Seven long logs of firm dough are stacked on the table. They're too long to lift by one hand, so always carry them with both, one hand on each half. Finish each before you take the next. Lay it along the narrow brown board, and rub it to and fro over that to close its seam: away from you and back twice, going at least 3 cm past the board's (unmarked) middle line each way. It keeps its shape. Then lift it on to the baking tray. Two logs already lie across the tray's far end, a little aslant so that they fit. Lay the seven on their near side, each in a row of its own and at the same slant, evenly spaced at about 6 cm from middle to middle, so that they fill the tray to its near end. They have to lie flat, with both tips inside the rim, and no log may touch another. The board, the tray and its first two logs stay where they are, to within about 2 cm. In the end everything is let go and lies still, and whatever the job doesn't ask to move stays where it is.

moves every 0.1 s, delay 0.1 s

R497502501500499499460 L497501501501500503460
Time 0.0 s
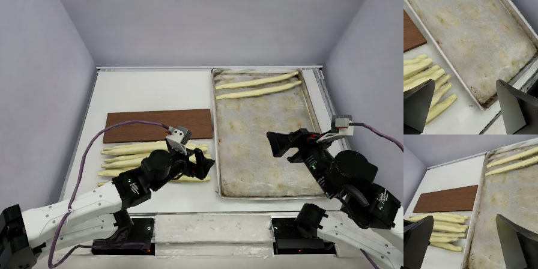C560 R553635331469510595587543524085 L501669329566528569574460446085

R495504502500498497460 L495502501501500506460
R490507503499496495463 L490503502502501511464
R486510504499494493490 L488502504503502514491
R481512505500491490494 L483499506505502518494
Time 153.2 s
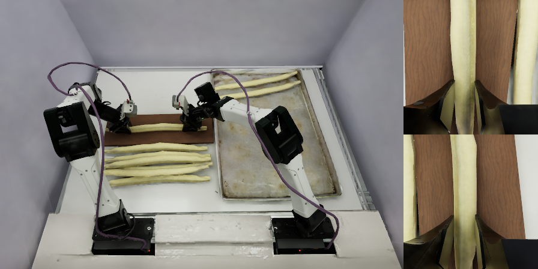C560 R479707378420560502503501600027 L426707376568573506511497401026

R498508501502500499508 L500506503502500501510
R501505498499502498500 L500503499
R504505499498503497500 L500501498
R504504499498503497500 L500501498
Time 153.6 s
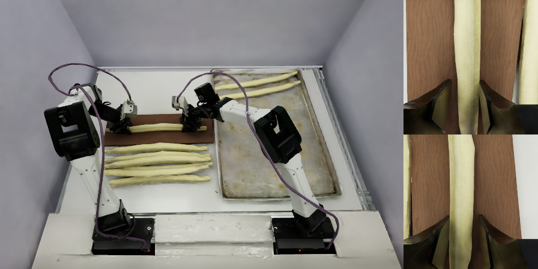C560 R478708379419558502501498600037 L426709377568573507512499401037

R504505498498503497500 L500503497
R504505496498503498500 L500505496
R503505500498503498500 L499505499
R503505503498502498500 L499504502
R502505506499502498500 L498504504
R501505509499502498500 L498504506
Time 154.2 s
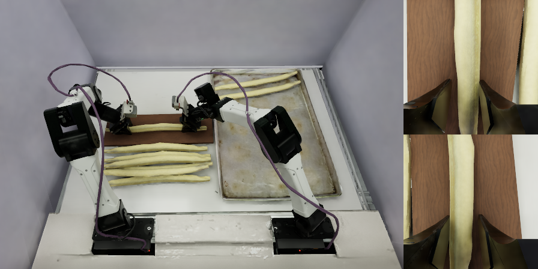C560 R478708379419558502502498600037 L426709377569572508512499401037

R500505509499502498500 L497504508
R499505512 L497504510
R499505513 L496504512
R499505514 L496505513502501502500
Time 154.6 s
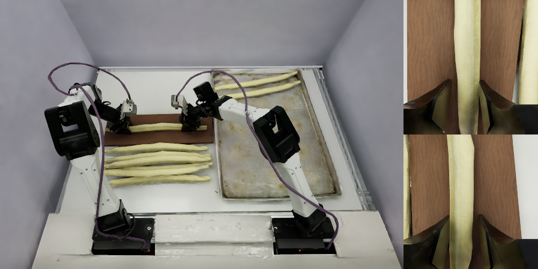C560 R477708380420559501502500600037 L426709377569572506512497401037

R500505512 L496505512502501503500
R501505510 L497505511503501503500
R501505509 L497505511503501503500
R501505509 L496505511503501503500
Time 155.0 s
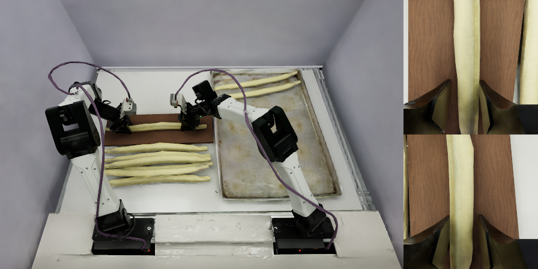C560 R476708380420560501502501600037 L426708378570571505512496401037

R502505509 L496505511503501503500
R502505509 L497505510504501503500
R502505509 L496505510504501503500
R502505508 L496505510504501503500
